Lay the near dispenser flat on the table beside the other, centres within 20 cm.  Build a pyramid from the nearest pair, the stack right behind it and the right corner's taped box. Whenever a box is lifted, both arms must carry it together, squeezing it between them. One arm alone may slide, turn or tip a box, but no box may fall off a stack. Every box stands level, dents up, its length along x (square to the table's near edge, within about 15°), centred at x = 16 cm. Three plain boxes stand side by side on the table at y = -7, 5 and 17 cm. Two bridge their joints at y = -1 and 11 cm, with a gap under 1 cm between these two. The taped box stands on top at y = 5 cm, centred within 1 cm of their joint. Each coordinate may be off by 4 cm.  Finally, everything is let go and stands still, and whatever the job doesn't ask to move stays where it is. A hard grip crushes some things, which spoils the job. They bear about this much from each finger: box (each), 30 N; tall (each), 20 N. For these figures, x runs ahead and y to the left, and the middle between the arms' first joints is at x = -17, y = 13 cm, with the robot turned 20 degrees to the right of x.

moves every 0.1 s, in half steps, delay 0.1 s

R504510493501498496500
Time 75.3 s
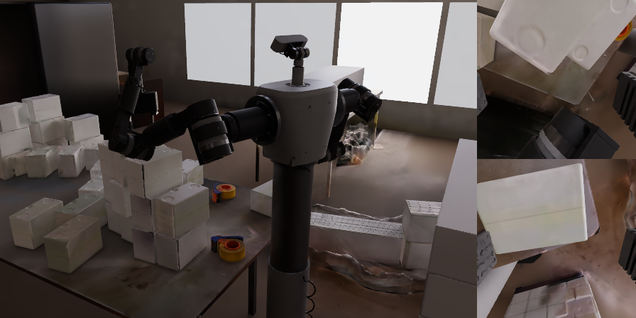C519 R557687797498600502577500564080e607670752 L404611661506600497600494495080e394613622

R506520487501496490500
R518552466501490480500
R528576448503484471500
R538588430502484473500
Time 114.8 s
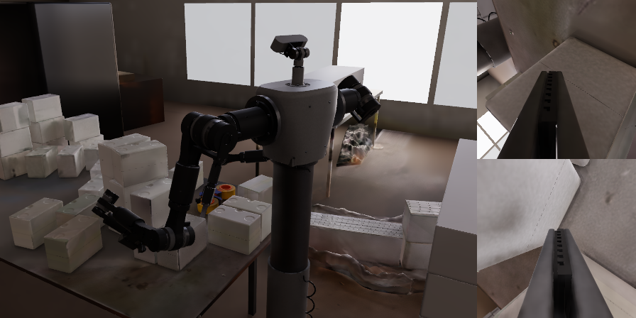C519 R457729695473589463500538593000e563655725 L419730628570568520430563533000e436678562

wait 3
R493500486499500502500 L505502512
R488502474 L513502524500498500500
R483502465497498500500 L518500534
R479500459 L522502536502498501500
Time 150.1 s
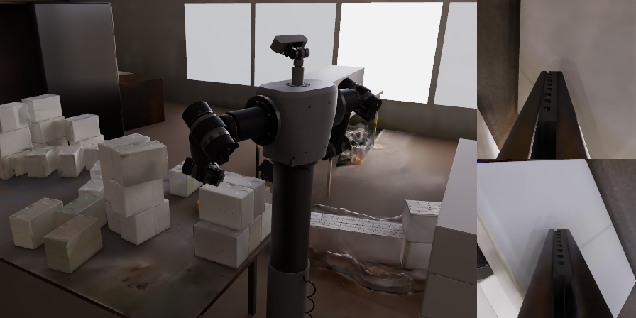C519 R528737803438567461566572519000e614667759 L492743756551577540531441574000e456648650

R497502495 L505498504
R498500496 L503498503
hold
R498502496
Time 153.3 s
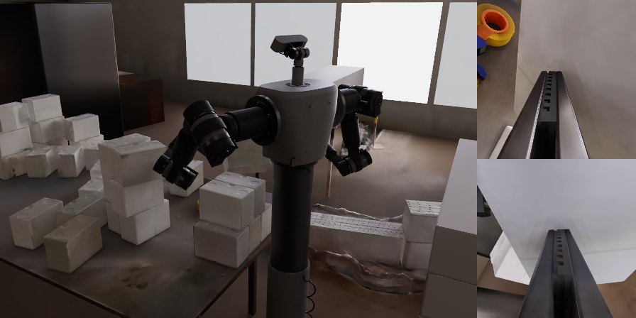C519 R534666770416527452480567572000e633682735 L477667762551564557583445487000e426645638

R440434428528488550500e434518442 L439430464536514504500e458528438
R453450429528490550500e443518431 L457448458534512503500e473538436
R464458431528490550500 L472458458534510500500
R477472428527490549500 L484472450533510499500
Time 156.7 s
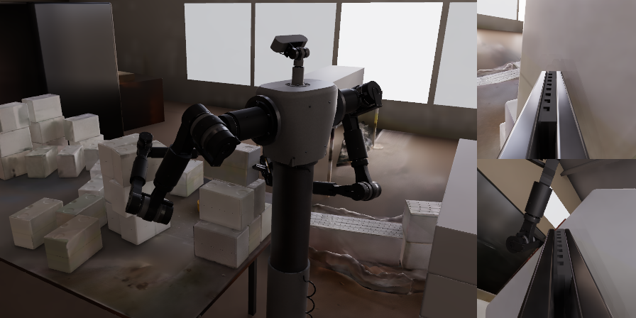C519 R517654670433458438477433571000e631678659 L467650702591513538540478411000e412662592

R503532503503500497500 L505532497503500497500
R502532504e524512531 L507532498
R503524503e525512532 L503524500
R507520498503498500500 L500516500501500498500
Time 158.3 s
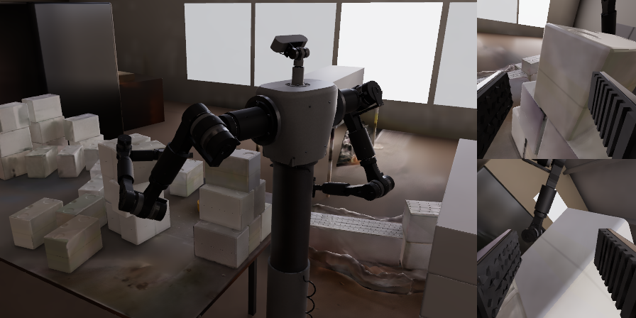C519 R539664684433460438477432569048e646681668 L447650696592511538540479411048e407657589

hold
hold
hold
hold
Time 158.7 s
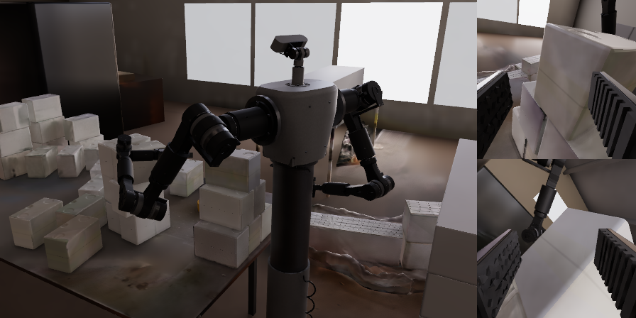C519 R539664684433460438477432569048e646681668 L447650696592511538540479411048e407657589

hold
hold
hold
hold
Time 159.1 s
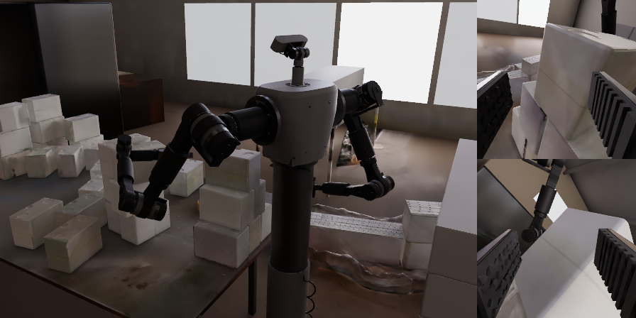C519 R539664684433460438477432569048e646681668 L447650696592511538539479411048e407657589

hold
hold
hold
hold
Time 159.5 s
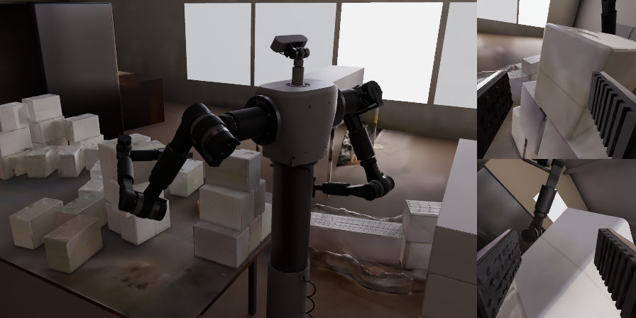C519 R539664684433460438477432569048e646681668 L447650696592511538540479411048e407657589

done
